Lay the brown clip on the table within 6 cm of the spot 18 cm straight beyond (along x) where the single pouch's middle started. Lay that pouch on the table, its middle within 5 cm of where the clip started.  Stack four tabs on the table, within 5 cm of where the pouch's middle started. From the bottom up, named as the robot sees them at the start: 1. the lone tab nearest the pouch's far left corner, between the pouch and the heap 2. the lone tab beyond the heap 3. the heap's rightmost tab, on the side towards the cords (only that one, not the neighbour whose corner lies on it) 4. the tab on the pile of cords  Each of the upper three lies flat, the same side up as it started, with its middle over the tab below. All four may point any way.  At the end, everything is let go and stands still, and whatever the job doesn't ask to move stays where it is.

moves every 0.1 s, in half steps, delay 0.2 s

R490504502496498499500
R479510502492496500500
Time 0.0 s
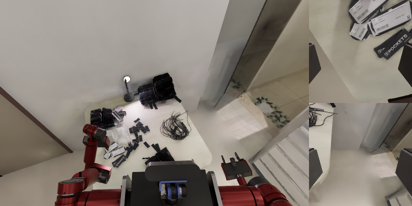C552 R618769348500537593595470512078e619737215 L398769361500600500600500499078e397747316

R454518506482492499500
R434528510472488498500e612534576
R407532515466480499491e610560628
R390538519460476496491
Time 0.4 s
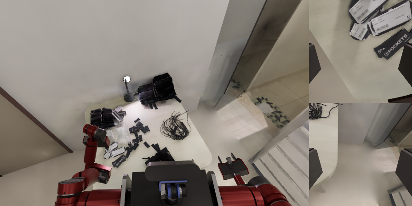C552 R609774348496552586594474520078e626743225 L398769361500600500600500499078e397747316

R384536524459476498492
R378534524455480502494
R381530529459480500489
R385532531460480499490
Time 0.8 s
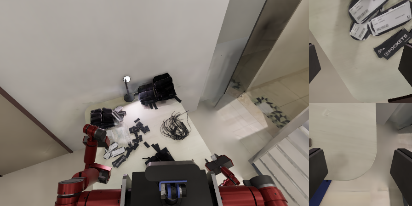C552 R585786350486579559588483544065e627757255 L398769361500600500600500499078e397747316

R402526524467482500500e451504639
R422520520473488500500e467490610
R452516513482492499500
R469504513492494500500
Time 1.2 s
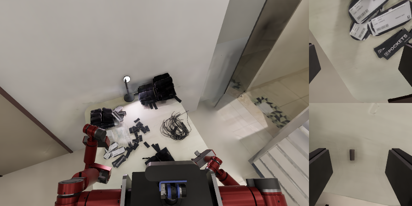C552 R565793353480592535582496557055e618762282 L398769361500600500600500499078e397747316

R487504505e506492529
R496500502e514494518
R504500501
hold
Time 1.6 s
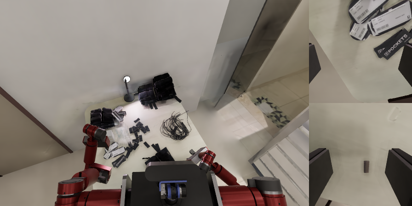C552 R559795354479594527580500560055e615761292 L398769361500600500600500499078e397747316

hold
R506512503500502500463
R509524502500502500463
R513538501499502499480e538494505
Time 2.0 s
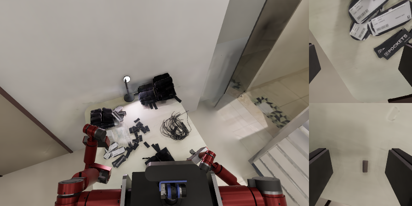C552 R560796355479594528580500560038e617760292 L398769361500600500600500499078e397747316

R513546501e549490509
R516532504
R507516501
R501506499e519492512
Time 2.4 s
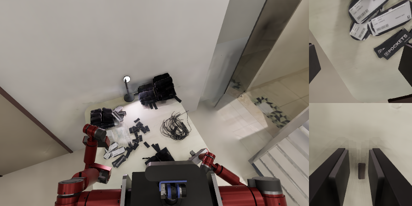C552 R561803355480594528581500559019e622760293 L398769361500600500600500499078e397747316

Re518492513
R504500504
hold
hold
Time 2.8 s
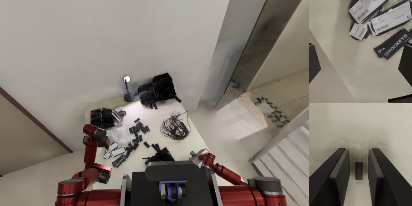C552 R562804355480594528581500559018e625759294 L398769361500600500600500499078e397747316

hold
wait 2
R500502500
Re518492513
Re518492513
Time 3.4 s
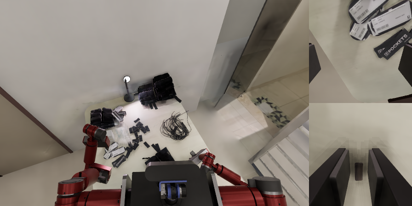C552 R562805355480594528581500559018e625759294 L398769361500600500600500499078e397747316

R503500503
hold
hold
hold
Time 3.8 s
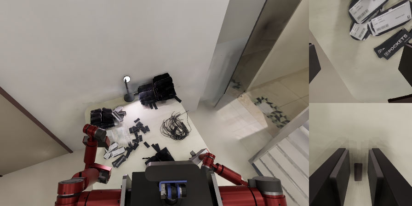C552 R562805355480594528581500559018e626758295 L398769361500600500600500499078e397747316

hold
hold
hold
Re515492511
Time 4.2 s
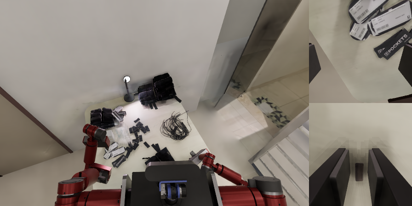C552 R562805355480594528581500559018e627758296 L398769361500600500600500499078e397747316

Re515492511
R504500501
hold
hold
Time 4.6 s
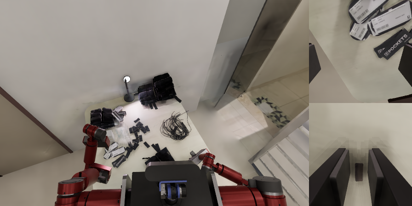C552 R562805355480594528581500559018e628757297 L398769361500600500600500499078e397747316

hold
hold
hold
hold
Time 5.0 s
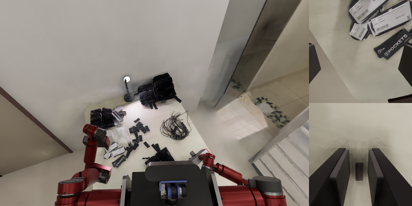C552 R562805355480594528581500559018e628757297 L398769361500600500600500499078e397747316

R500502500
hold
Re510494509
Re510494509
R503500503
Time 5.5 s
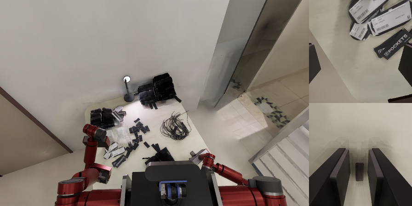C552 R562805355480594528581500559018e629757297 L398769361500600500600500499078e397747316

hold
hold
hold
hold
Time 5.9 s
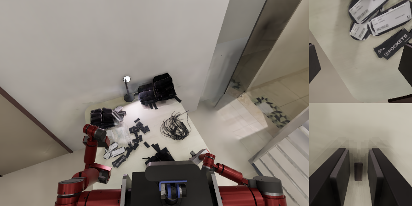C552 R562805355480594528581500559018e630756298 L398769361500600500600500499078e397747316

hold
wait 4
Re507496507
Re507496507
hold
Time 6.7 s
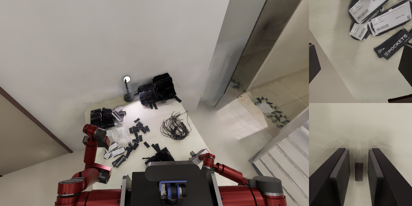C552 R562805355480594528581500559018e630756298 L398769361500600500600500499078e397747316

hold
hold
hold
hold
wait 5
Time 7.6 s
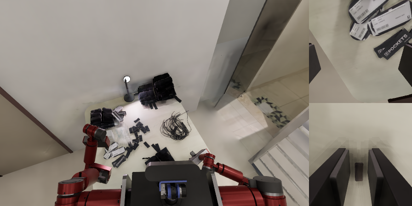C552 R562805355480594528581500559018e631755299 L398769361500600500600500499078e397747316

hold
R500502500
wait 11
R500502500
hold
R500500500
R500500500
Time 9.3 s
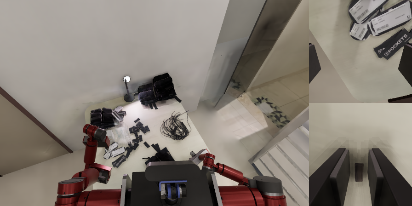C552 R562805355480594528581500559018e631755299 L398769361500600500600500499078e397747316

hold
hold
hold
R499500501
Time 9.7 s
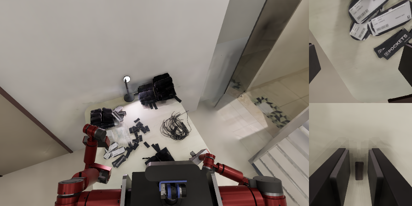C552 R562805355480594528581500559018e631755299 L398769361500600500600500499078e397747316

R500500503
R499500501
R499502501
Re512492511
Re513490512
R503500503
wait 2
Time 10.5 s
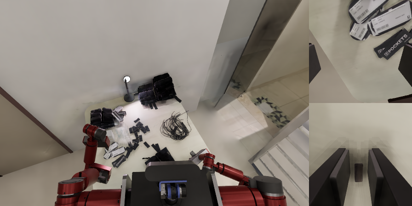C552 R562805355480594528581500559018e632754301 L398769361500600500600500499078e397747316

hold
hold
hold
hold
R500502500500500500488
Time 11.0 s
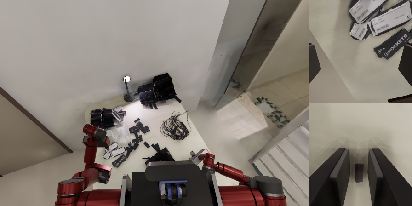C552 R562805355480594528581500559018e632754301 L398769361500600500600500499078e397747316

R500500500500500500488
hold
hold
hold
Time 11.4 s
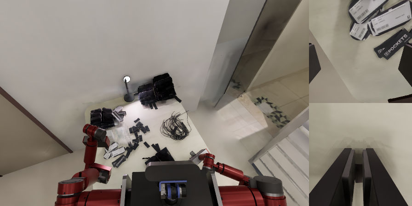C552 R562805355480594528581500559007e632754301 L398769361500600500600500499078e397747316

R500488500
R500476500
R499472501
R499470501
R499482501
R499496501
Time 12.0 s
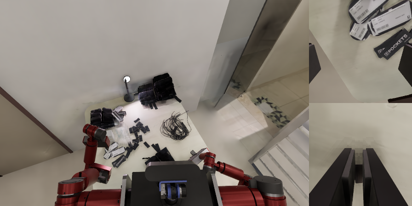C552 R562800355481594527581500559007e632754302 L398769361500600500600500499078e397747316

hold
hold
R492498506501500501500
R482496514
R462492527506500505500
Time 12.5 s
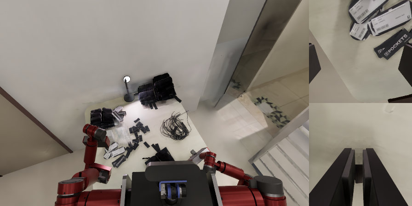C552 R561799356480594528581500559007e630753304 L398769361500600500600500499078e397747316

R444486541509498508500
R429484551512498508500
R415482563515498511500
R412482563516498512500
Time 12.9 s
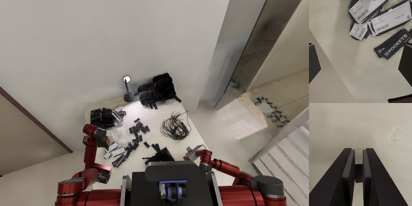C552 R550797364475591534581500559007e624753308 L398769361500600500600500499078e397747316

R412482563520498513500
R409486563528498520500
R412490563532500524500
R424500553534500525500
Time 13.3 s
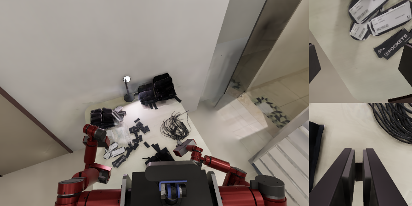C552 R533793377466582546580500560007e615752312 L398769361500600500600500499078e397747316

R431504546538498529500
R435520544526498519500
R435534544513500509500
R438526541507500507500e421492498
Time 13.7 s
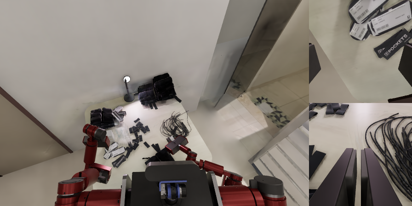C552 R516793390451558565580500561004e608755307 L398769361500600500600500499078e397747316

R500500500
R500500500
R492516512
R492500503
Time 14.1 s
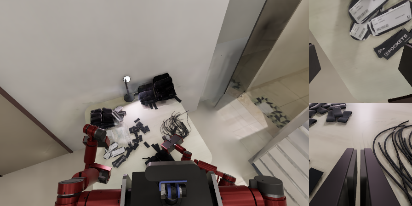C552 R509797396449553567580500561003e599755306 L398769361500600500600500499078e397747316

hold
hold
R504494496496500496528
R510490492491500492528
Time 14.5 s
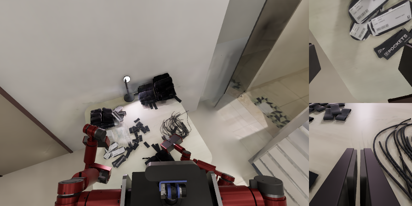C552 R508797396449553567580500561003e599754307 L398769361500600500600500499078e397747316

R522474485484500485529
R532464477475500480517
R530456476472498480525
R532454477474498479521
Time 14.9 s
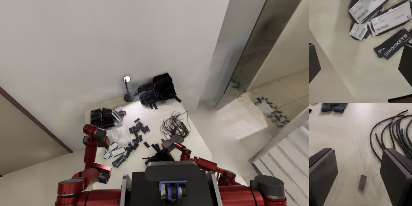C552 R513794393455565561580500560047e600752311 L398769361500600500600500499078e397747316

R519464488484498485506
R508476494491500495500
R504490496
hold
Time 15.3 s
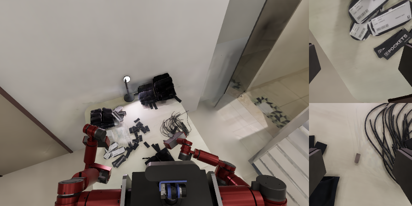C552 R519787388464580548580500560070e600746320 L398769361500600500600500499078e397747316

hold
hold
R497506503497502497500
R495510506496506496500
R486520512493516496492
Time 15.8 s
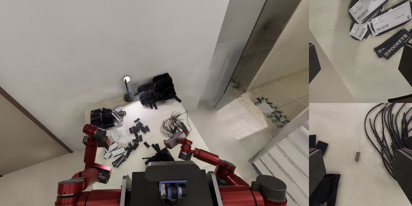C552 R519787388465581547580500560070e599745320 L398769361500600500600500499078e397747316

R481532518488524495492
R478534518488524492490
R478532518488524492492
R482520514491516495500
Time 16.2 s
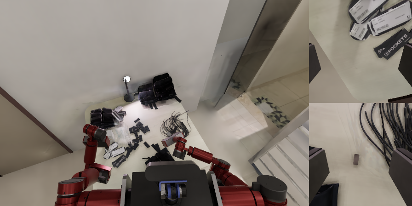C552 R517793391475586545588500548060e590741322 L398769361500600500600500499078e397747316

R488510508494508497500
R494504503
hold
hold
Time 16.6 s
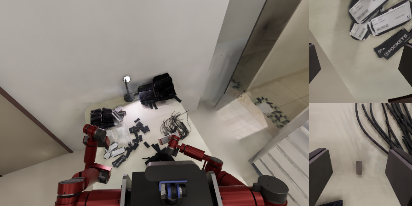C552 R514797394483589542592500539056e580735322 L398769361500600500600500499078e397747316

hold
R500510500500502500463
R500520500500502500463
R500530500500502500480
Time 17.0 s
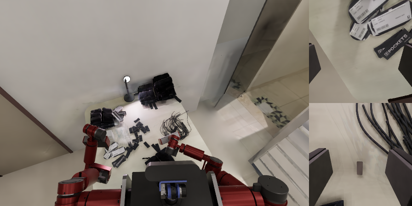C552 R514798394483589542593500538038e579735322 L398769361500600500600500499078e397747316

R501534499500502500495
R500524497
R500512497
R501504499
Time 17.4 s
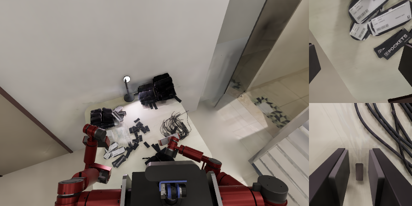C552 R514803394483589542593500537019e578736321 L398769361500600500600500499078e397747316

hold
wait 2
R500502500
hold
hold
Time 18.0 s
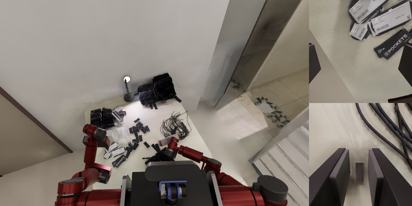C552 R514805394483589542593500537018e577736320 L398769361500600500600500499078e397747316

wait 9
R500502500
hold
hold
hold
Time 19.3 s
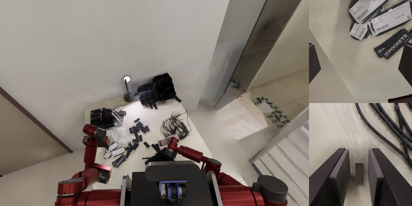C552 R514805394483589542593500537018e577736320 L398769361500600500600500499078e397747316

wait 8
R500502500
hold
R500500500
R500500500
R500500500
hold
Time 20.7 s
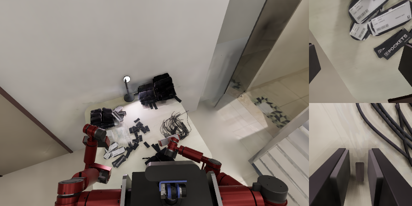C552 R514805394483589542593500537018e577736320 L398769361500600500600500499078e397747316

hold
hold
R501498501
R501500501
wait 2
R500502500
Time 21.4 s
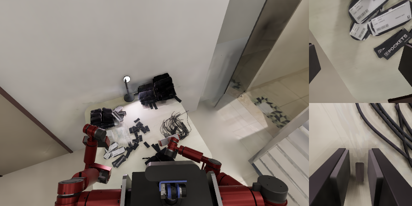C552 R514805394483589542593500537018e577736320 L398769361500600500600500499078e397747316

hold
hold
hold
hold
R500500500
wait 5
R500500500500500500489
R500500500500500500489
hold
hold
hold
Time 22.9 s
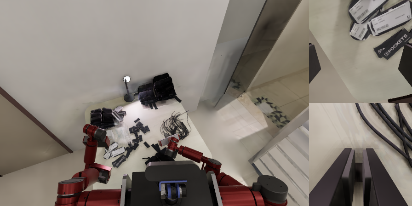C552 R514805394483589542593500537007e577736320 L398769361500600500600500499078e397747316

hold
R500494500
R500488500
R500486503
R500486503
R500492500
hold
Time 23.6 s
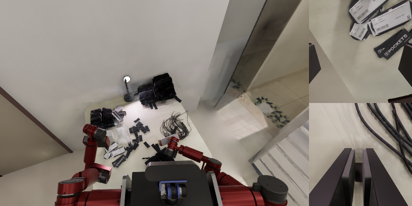C552 R514803394483589542593500537007e578736321 L398769361500600500600500499078e397747316

hold
hold
R493500505503496503500
R486500506504492504500
R475500510510486504500
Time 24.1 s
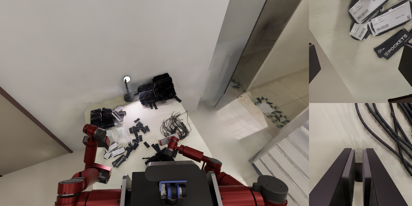C552 R513802394482588543592500538007e578736321 L398769361500600500600500499078e397747316

R464498513516482506500
R468502508515484508500
R473506508513484507500
R485512505506492503500
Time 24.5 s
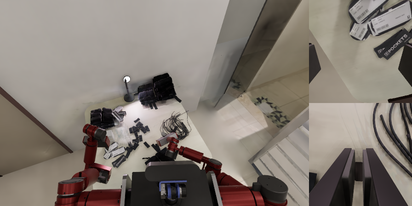C552 R507801396473584548588501548007e578737320 L398769361500600500600500499078e397747316

R496516502
R497506500500498500519
R499500499501498499519
R500500500501500499506
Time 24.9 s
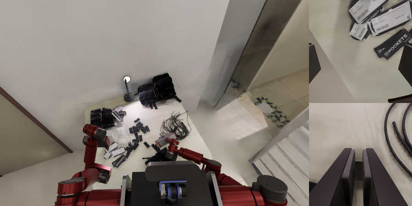C552 R504804397469581550585501552020e577737319 L398769361500600500600500499078e397747316

hold
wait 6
R500488500 L508502497500504500500
R500478500 L518506492500506500500
R510454501 L537514483500514500500
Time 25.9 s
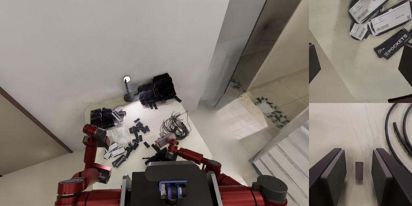C552 R504803397469581550585500553026e579738319 L399769361500600500600500498078e397748316

R523432499 L556520475500522500500
R562440494493506499508 L576526467500530500500
R599456487486512495508 L592532459500536500500
R617472485484514494509 L600534453499538499500
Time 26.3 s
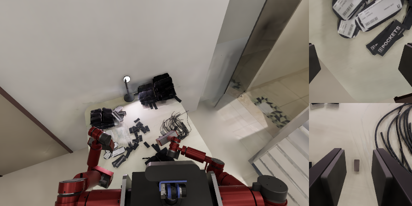C552 R510791396471583548586500551032e586739322 L411773356500600501598501483078e403752312

R622482485486514495507 L606536453499538499500
R625488485486512495509 L610536451499540499500
R625488482484512494508 L605536450499540499500
R625486482484514494510 L601536452499540499500
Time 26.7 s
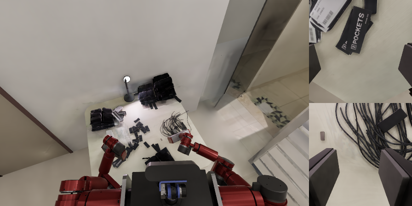C552 R533787392479589541590502543044e599742323 L430779348500600501591501458078e415757304

R624486483486514495508e555514488 L601534452497540500500
R624486483486512495509e553512486 L599534455499538501500
R622486479486512495507 L594532456500538500500
R624486483486514495509 L578526463500532500500e540502471
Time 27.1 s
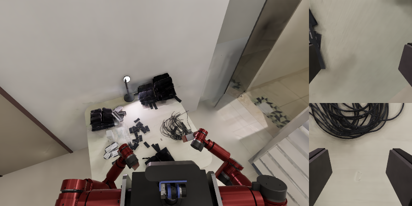C552 R560784387487594531594502533060e613745322 L452787338500600500574500432078e422760297

R621486483484514494508 L562522470499524501500e543500471
R601486487488510495508 L546514477497514500500
R583488489493508496506 L525508488500508500500
R556494492494506497500 L511504494
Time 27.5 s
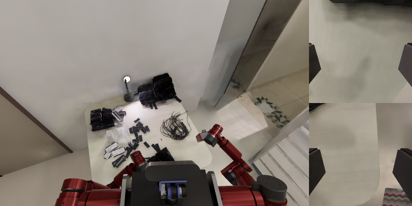C552 R588780382494598520597501523076e625744321 L469792331500600500557500418078e430760292

R532496497496504499500 Le520500478
R517498499 Le522500479
R504498501 L503500497
hold
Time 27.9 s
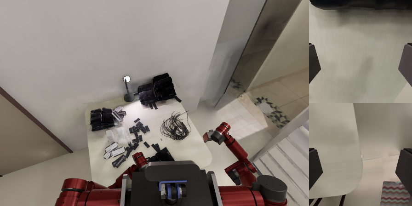C552 R596780381496598517598500520077e630744320 L470793330500600501555501417078e432760290

hold
hold
hold
hold
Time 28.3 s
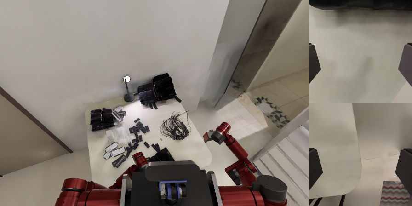C552 R597779381496598517598500520077e630744320 L470793330500600500555500417078e433760290

hold
L501510501
L501518501
L504538504
L509556505e500506476
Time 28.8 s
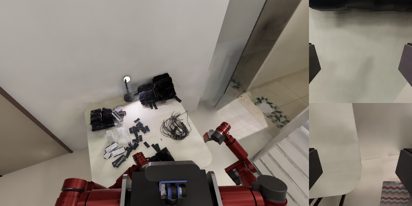C552 R597779381496598517598500520077e630743320 L471794330500600501555500417078e433760289

L518540513e519496485
L535520518
L551508525505506491500
L559502524509510484500
